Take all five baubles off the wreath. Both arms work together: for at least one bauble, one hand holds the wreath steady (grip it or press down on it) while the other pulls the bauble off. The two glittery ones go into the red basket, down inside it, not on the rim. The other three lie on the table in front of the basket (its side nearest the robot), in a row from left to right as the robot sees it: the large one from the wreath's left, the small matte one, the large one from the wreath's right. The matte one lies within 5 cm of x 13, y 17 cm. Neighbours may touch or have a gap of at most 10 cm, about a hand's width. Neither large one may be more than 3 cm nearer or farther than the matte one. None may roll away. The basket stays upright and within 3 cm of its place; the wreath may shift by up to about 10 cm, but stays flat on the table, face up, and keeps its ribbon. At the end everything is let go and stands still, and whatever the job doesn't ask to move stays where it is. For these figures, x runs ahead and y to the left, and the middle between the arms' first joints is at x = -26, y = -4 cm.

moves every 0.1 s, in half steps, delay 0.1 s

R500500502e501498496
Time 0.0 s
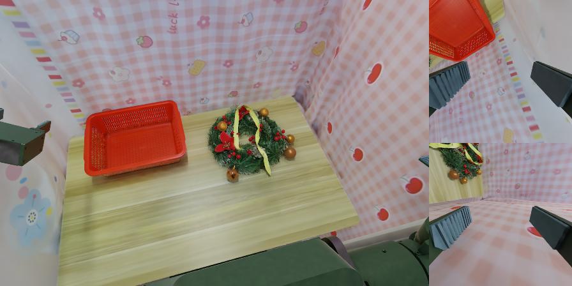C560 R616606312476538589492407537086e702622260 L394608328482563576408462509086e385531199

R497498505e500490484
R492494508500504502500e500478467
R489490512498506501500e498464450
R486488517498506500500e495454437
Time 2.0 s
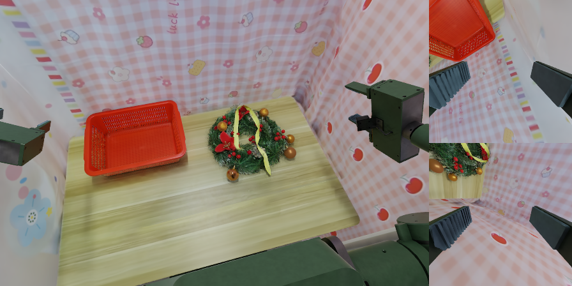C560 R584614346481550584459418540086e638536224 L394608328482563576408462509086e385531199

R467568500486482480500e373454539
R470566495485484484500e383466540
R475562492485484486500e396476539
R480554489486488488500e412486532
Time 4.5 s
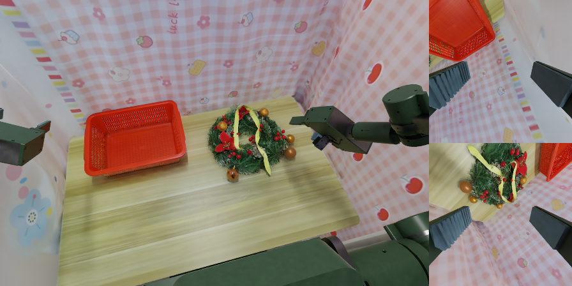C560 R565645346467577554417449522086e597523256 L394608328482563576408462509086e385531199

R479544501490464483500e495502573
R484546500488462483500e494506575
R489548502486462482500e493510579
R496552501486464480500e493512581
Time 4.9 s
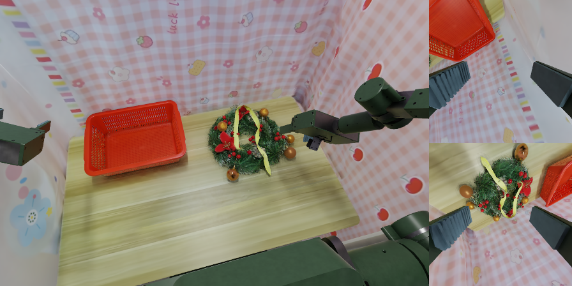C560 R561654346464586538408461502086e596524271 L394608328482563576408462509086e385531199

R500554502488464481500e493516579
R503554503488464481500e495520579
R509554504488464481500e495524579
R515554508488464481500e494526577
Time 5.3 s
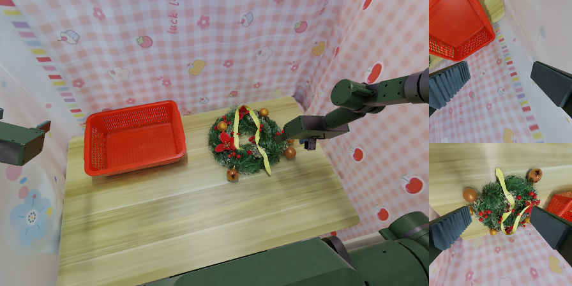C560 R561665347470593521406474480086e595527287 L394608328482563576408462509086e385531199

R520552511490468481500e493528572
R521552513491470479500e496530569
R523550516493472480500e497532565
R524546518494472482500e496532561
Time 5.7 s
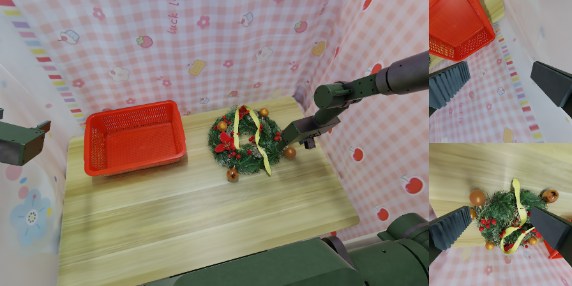C560 R565676350481598508410486459086e593533302 L394608328482563576408462509086e385531199

R524544520494474484500e497532557
R524540520496478485500e496532550
R522536520497480485500e498528543
R520532519497482487500e499526539
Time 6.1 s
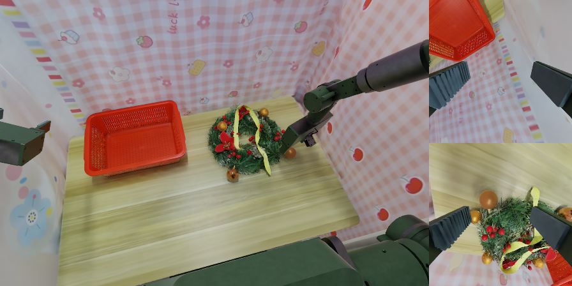C560 R571684354492600502418494443086e593539313 L394608328482563576408462509086e385531199

R517526516498486489500e498524533
R513520513500490492500e498518524
R510516511499492496500e498514518
R507510506e500508510
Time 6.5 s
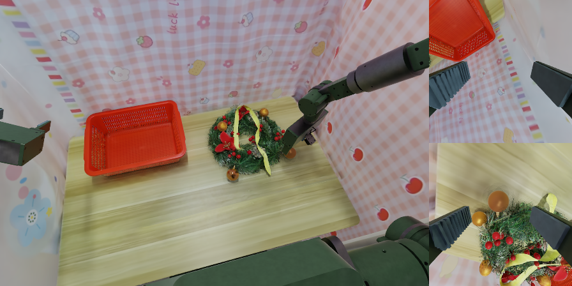C560 R574689358499600501424499436086e593544319 L394608328482563576408462509086e385531199

R504504501e501504504
hold
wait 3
L509496498e513494497
L531486493501500502500e549482491
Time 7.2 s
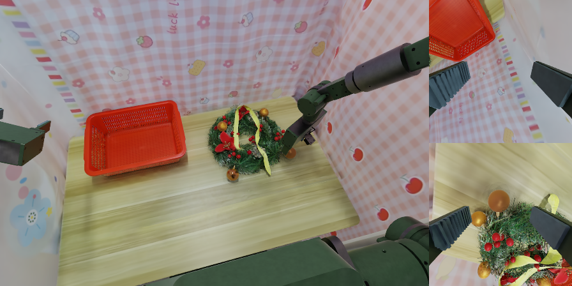C560 R573690358499600500424499435086e593545320 L394608328482563576408462509086e387531198

L554478488502498507500e594470486
L572478482502496511500e632468480
L578484482502494511500e653474479
L572494482503492511500e659486481
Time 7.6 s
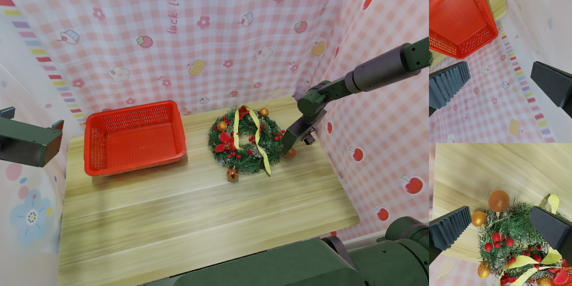C560 R574690358499600500424499435086e593545320 L407603326477561576409458506086e406526196

L559502485503492511500e648498484
L544508490502492509500e618506489
L524506493502494507500e573508495
L509502498e530504497
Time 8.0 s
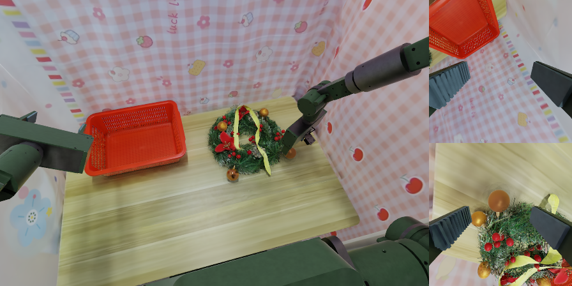C560 R574690358499600500424499435086e593545320 L418604323469558576412452501086e432525193

hold
hold
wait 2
L501502504e494498507
L507510514496502501500e496494526
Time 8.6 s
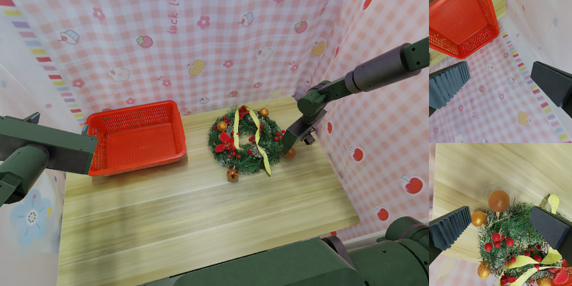C560 R574690358499600500424499435086e593545320 L419604323468557576413451500086e436526194

L517522531489502502500e500490551
L526534545485502503500e504488579
L538550556482506506500e506490602
L554566565478508505500e505496623
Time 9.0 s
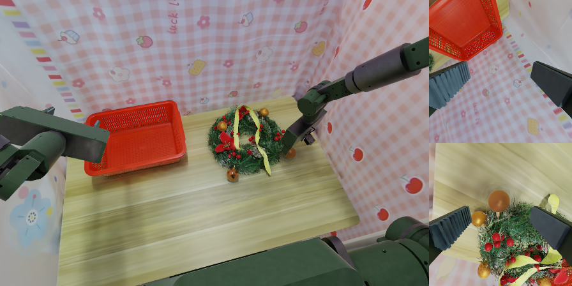C560 R574690358499600500424499435086e593545320 L423609330469562572414450506086e436524206

L569584570477508503500e506504639
L586602568473510502500e507516652
L603618560471514499500e507532658
L620632549470514495500e509546660
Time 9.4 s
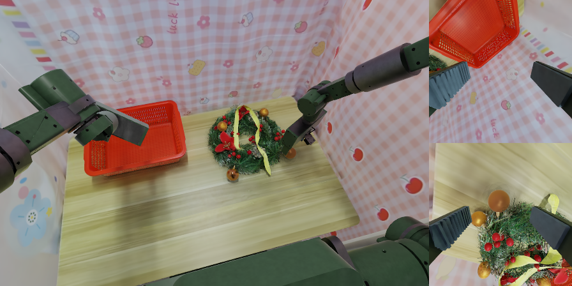C560 R574690358499600500424499435086e593545320 L439627345472573562416451521086e437526235

L632642534467514492500e511564661
L643646514466514488500e510578655
L645642494468512486500e511588641
L652638477467512484500e514600631
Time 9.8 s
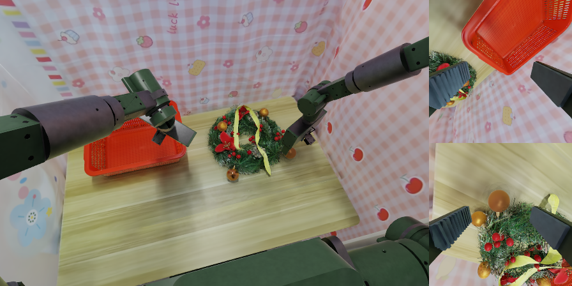C560 R574690358499600500424499435086e593545320 L468655351484587546416463539086e439539267

L645622463467510482500e514600610
L639608453469506482500e516602596
L624590446471504483500e516598578
L608572446475504484500e514586561
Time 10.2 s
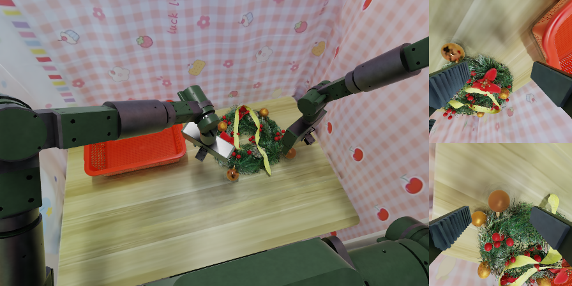C560 R574690358499600500424499435086e593545320 L498679344498596526415484550086e442559289

L587554453480502487500e512572546
L562536464484502490500e509554531
L536520478491502494500e506532518
L514508493e502514507
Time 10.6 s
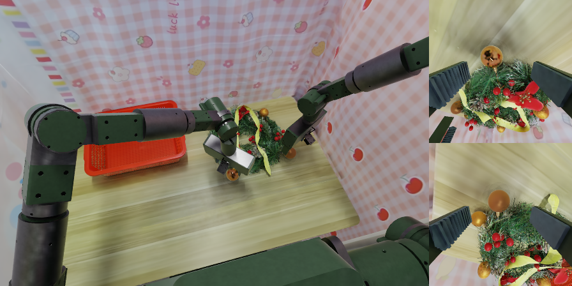C560 R574690358499600500424499435086e593545320 L514689336507599513415499553086e444573298

hold
hold
hold
hold
R504508499500498498483 L502508492498498501488
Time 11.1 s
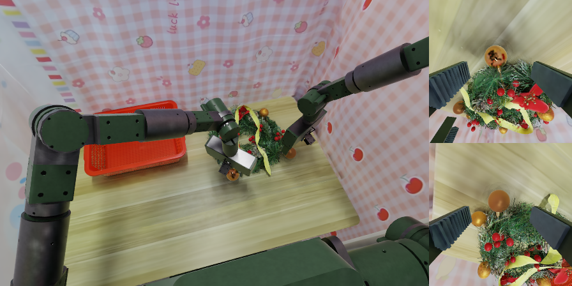C560 R574690358499600500424499435086e592545320 L516690335508599513415500553086e444574299

R509518498500498498483 L505516487498498501488
R509524496500498500493 L507522487500500500495
R507524496 L506524493
R502524499 L505526497e499526514
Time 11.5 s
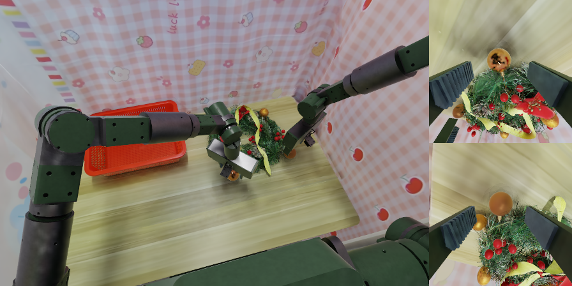C560 R575694358499600500425500434071e591546322 L517693334507599512415500552075e446576299

R500524500499500498500 L504524499e494530517
R500526498 L502526499500498500500
R502526499 L501526502
R502526500500498500500 L501526502
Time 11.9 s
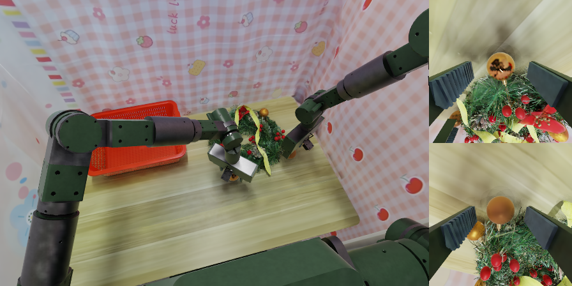C560 R575699357500600499425500434071e589550326 L517698333507599512415499552075e446580302

R500524500 L503526503e496530516
R500524500 L503526503e492536517
R500526498 L502526500
R500516498500500500460 L500516502498498500460
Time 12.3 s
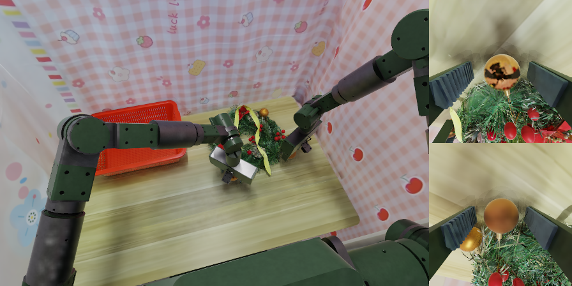C560 R576704357500600499426500433071e587553328 L518704333507599512415499552075e447585304

R500504500500500500460 L500504500498498500460
R500500500500500500475 L500500500500500500471
R500500500500500500484 L500500500500500500485
R500500500500500500484 L500500500500500500485
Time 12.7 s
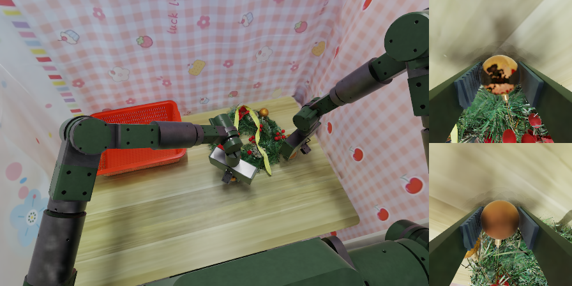C560 R576706357500600499426500433046e586554329 L518705334507599512414499552046e446587304

R500500500500500500484 L500500500500500500485
R503496495 L497496489
R509492490 L495490480
R506494493 L495492486
R506492493 L495488488e485500504
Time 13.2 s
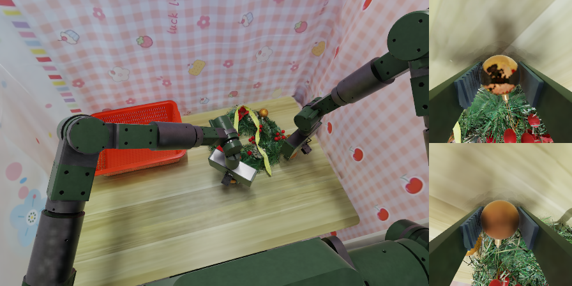C560 R576705356500600500426500433046e586553329 L517705331507599512414500552046e446585304

R506486491 L494484484e481498504
R503490495 L498490489
R503490497 L498486493
R505484495 L496478491
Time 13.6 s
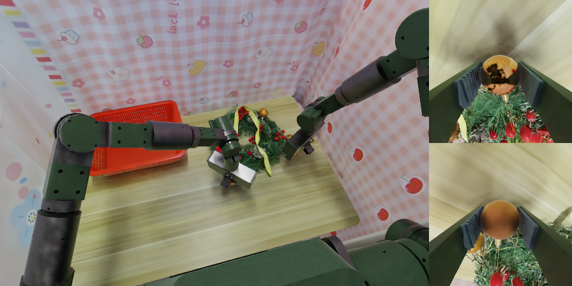C560 R577703355500600500426500433045e587551327 L517702329507599512414500551046e443585304

R503488497 L498484493
R500488498 L499482496e485502504
R500484498 L497476495e481502504
R500488498 L499484498
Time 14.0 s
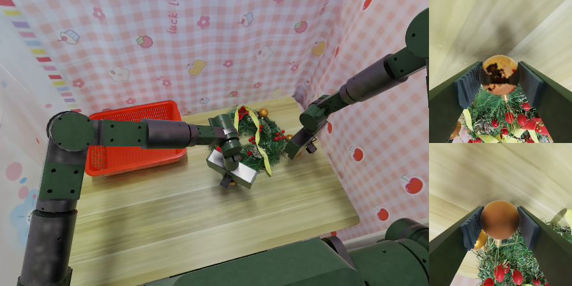C560 R579700355500600500425501433045e589549325 L516698328507599512414500551046e441582304

R500488500 L498484500
R500484500 L499476498
R500488500 L500482498
R500496500 L500494500e493508504
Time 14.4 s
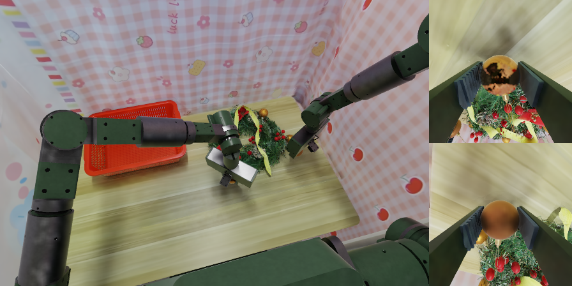C560 R579697355500600500425501433045e590547323 L516694327507599512414500551046e439581304

Le494510507
hold
hold
hold
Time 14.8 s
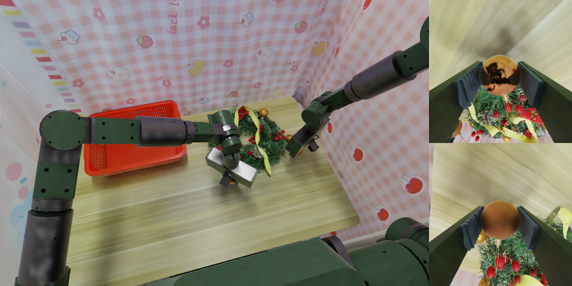C560 R579697355500600500425501433045e591547323 L516693327507599512414500552046e438582304

L490504498500500502490e498496500
L463512493495502505490e491486496
L425520488487500509490e482470489
L390524486485496513490e473458483
L371520481481492510490e466448477
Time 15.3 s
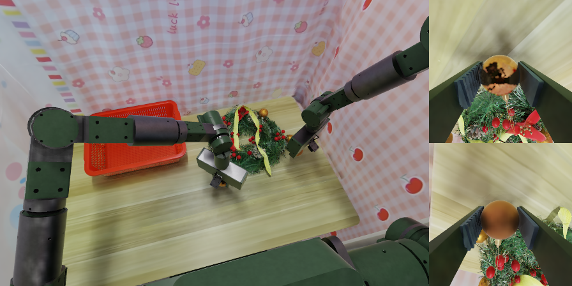C560 R579697355500600500425501433045e591547323 L504697325501600505414498552046e436578302

L359512478480486507490e461442472
L357504480480478505490e460440468
L367496480484474500490e461442466
L377488483489470495490e459442463
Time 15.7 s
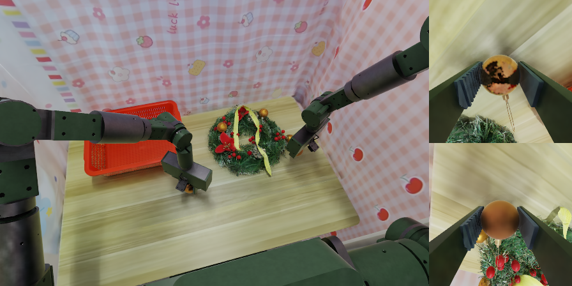C560 R579697355500600500425501433045e591547323 L475700319497599490409501542046e428566297

L394482487493470494490e461448464
L417482492495472495490e469460468
L444486495498478493490e477470476
L466490496501486496490e485480484
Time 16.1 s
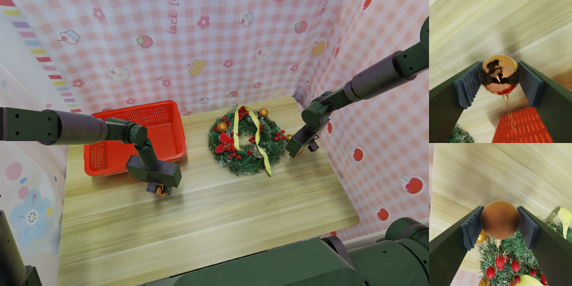C560 R579697355500600500425501433045e591547323 L454697317504599485403507523046e422557290

L486496499500494498490e494492492
hold
hold
hold
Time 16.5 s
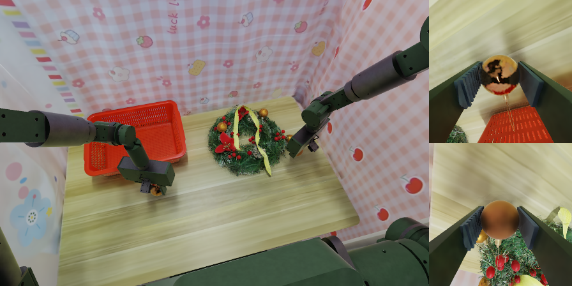C560 R579697355500600500425501433045e591547323 L451696316506599485402509518046e420555288

hold
L492502498500498502490e507498498
L473506491500492502490e514492493
L448508485500484502490e520484486
L428508485501476504490e527480484
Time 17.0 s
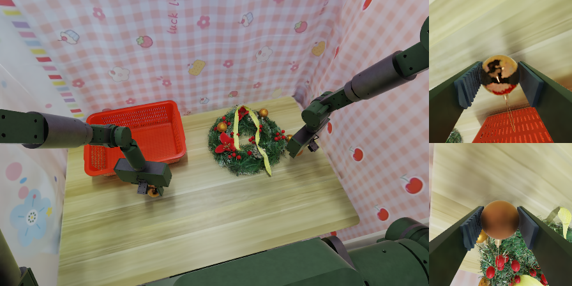C560 R579697355500600500425501433045e591547323 L447697315506599485401508514046e422553287

L413504487504470507490e531480481
L404498489508466510490e531480481
L407494492510468511490e527482482
L425492496508476508490e522486487
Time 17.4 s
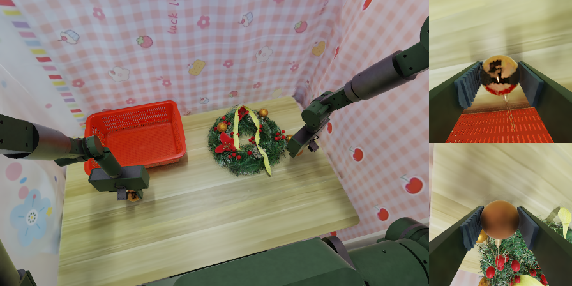C560 R579697355500600500425501433045e591547323 L429697312504599490400503493046e427549283

L451492498507484506490e514492491
L480496499503492503490e505496495
hold
hold
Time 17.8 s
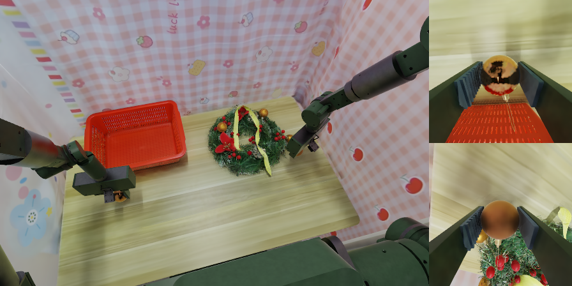C560 R579697355500600500425501433045e590547323 L420696311501600494401500483046e430548282

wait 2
R488496491500496498490e491496494
R460482470499484494490e477488478
R430468448498468489490e460478460
R416458432500456482490e445472446
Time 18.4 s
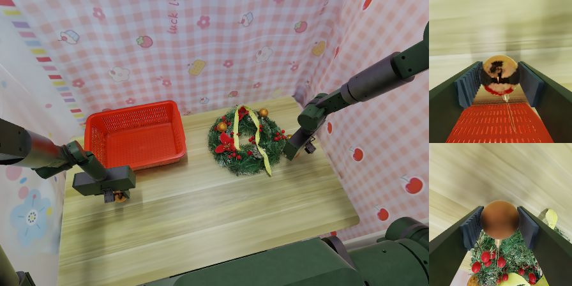C560 R573694350503600500431502427045e587545319 L420696311501600494401500483046e430548282

R417454426506452477490e438472434
R426454433514450475490e437474427
R439458446518454476490e443480431
R456468463517464481490e456486444
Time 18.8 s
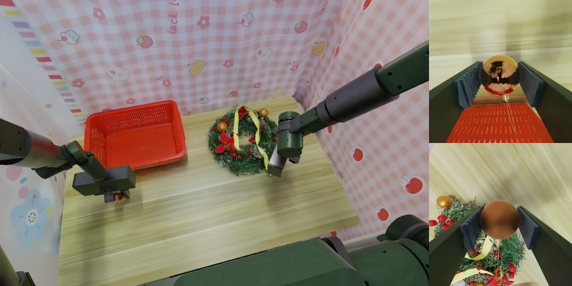C560 R556685335519598509461516409045e576540307 L420696311501600494401500483046e430548282

R475480477513478489490e472492462
R490492491505492497490e490496483
hold
hold
